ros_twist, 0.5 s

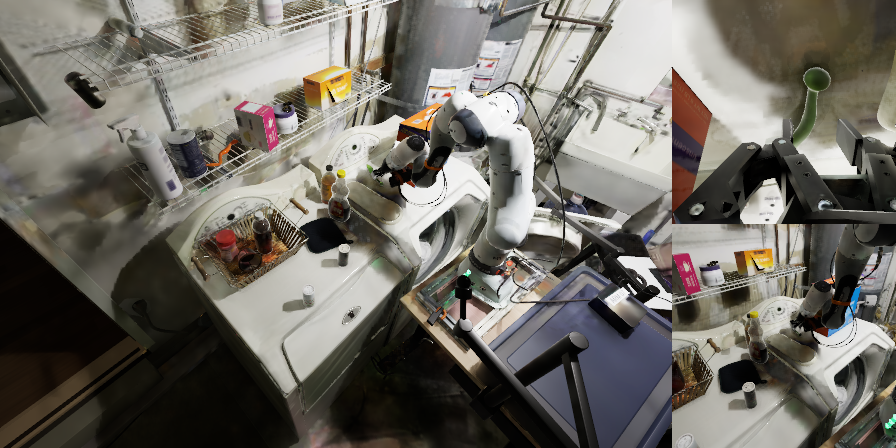R 609 -18 37, 54 -6 -84, 10 99 0, 38. Camera -208 868 988, 53 -42 -74, -60 -80 2

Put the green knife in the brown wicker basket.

twist: {linear: {x: 0.007, y: -0.001, z: -0.025}, angular: {x: 0.00, y: 0.00, z: 0.00}}
gripper: {position: 0.038}
